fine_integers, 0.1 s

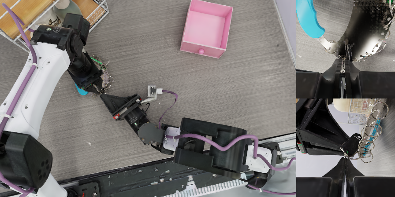R 290 122 90, 90 43 3, 7 -9 -99, 2. L 325 144 89, -9 -3 -100, 39 -92 -1, 3. Camera 149 21 745, 16 -4 -99, -21 -98 1
29007,12156,9046,-14206,7889,-9689,220,32526,14433,8896,30677,6186,-1396,254

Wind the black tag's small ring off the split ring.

29145,11988,9813,-13843,7886,-9617,0,32452,14472,8882,30680,6017,-1497,0
